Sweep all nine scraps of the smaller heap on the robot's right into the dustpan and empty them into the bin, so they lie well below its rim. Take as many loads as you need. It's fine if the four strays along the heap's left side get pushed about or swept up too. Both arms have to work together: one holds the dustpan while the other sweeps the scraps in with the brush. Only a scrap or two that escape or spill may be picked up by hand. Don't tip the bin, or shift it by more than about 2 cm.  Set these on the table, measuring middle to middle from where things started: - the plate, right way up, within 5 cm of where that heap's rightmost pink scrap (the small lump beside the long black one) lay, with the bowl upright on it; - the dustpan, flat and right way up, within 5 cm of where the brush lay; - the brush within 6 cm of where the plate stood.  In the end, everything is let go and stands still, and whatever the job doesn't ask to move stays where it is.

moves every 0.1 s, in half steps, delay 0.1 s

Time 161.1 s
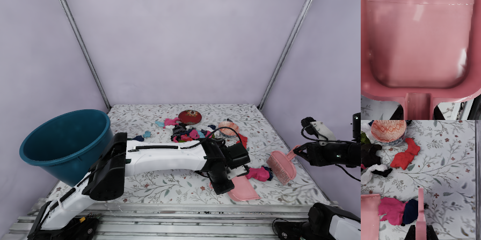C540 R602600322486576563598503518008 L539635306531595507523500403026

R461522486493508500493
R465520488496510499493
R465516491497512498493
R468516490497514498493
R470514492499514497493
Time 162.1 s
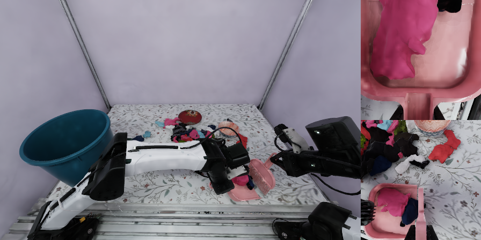C540 R578602314477579557595506530008 L539636306531595507523500403026

R471496504507520497493
R469492503508518498493
R466488501507518500493
R479460505508516503493
R494430508508516506493
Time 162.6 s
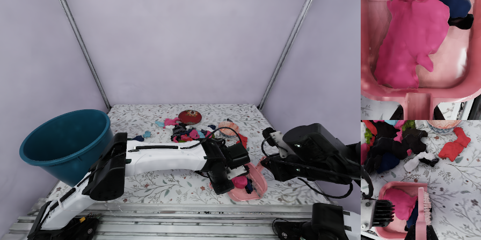C540 R569603312481580557596501529008 L539636306531595507523500403026

R508408513507516507493
R518402509506512506493
R542424509499510497493
R568448507492510490493
R592472504487508487493
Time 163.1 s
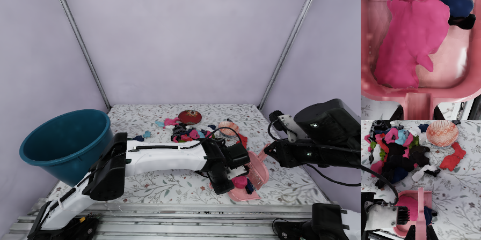C540 R568586313480578559597507524007 L539636306531595507523500403026

R598482498484502484493
R568492492489496488493
R557492487491490489493
R543492486492486490493
R551488493492490490493
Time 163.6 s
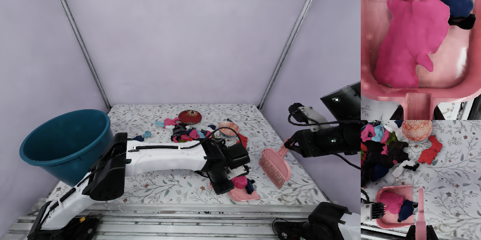C540 R583583315487583554598504517007 L539636306531595507523500403026

R539488495496492492493
R529492496496488492493
R525496495496490492493
R526496498497492493493
R527494499497494493493
